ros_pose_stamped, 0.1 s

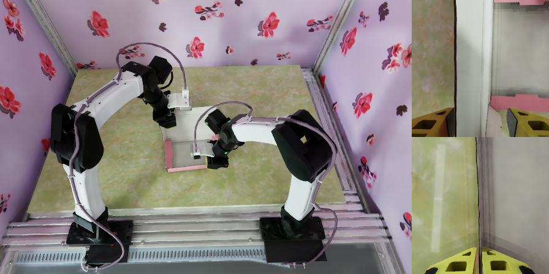R 229 -46 27, -10 41 -91, 99 10 -6, 1. L 355 76 147, 7 -32 -94, -99 -10 -4, 43. Camera -181 -34 848, 54 0 -84, -2 -100 -1
right_pose: {position: {x: 0.2287, y: -0.0457, z: 0.0274}, orientation: {x: -0.661, y: -0.718, z: -0.123, w: 0.180}}
right_gripper: {position: 0.0013}
left_pose: {position: {x: 0.3554, y: 0.0765, z: 0.1472}, orientation: {x: 0.729, y: -0.663, z: 0.137, w: 0.095}}
left_gripper: {position: 0.0428}

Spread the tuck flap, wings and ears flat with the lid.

right_pose: {position: {x: 0.2304, y: -0.0466, z: 0.0273}, orientation: {x: -0.665, y: -0.716, z: -0.120, w: 0.177}}
right_gripper: {position: 0.0000}
left_gripper: {position: 0.0440}
